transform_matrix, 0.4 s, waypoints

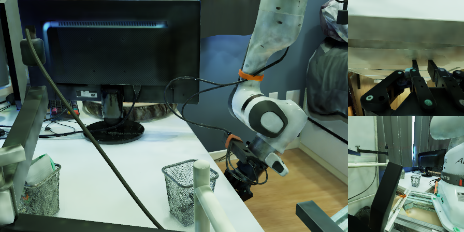R 426 19 -109, 26 56 -79, 91 -41 1, 24. Camera -189 719 514, 71 -60 -36, -65 -76 0
matrix: 0.318 0.912 0.258 0.426 0.718 -0.410 0.563 0.019 0.619 0.006 -0.785 -0.109; gripper: 0.024

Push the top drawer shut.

matrix: 0.344 0.901 0.264 0.439 0.707 -0.433 0.560 0.031 0.619 -0.006 -0.786 -0.119
